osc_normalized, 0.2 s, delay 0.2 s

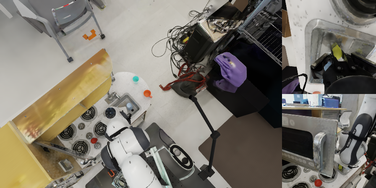R 583 -126 24, 9 -10 -99, 95 31 6, 35. Camera 284 -105 1478, 21 -17 -96, -64 -77 0

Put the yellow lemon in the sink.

[0.001, -0.002, -0.008, -0.004, -0.002, 0.000, -0.32]
